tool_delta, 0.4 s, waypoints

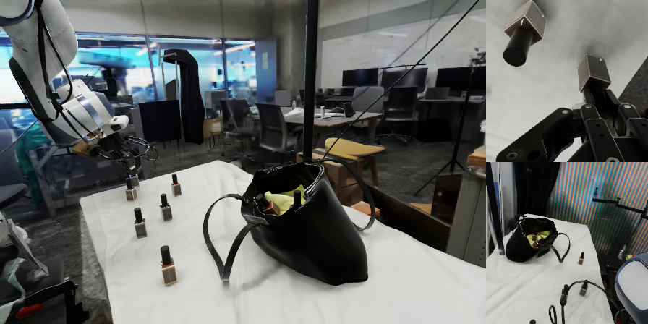R -430 308 864, 25 92 31, -79 0 61, 17. Camera 389, -1 32 95, 100 5 0

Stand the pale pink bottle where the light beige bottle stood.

R497503517500499502483
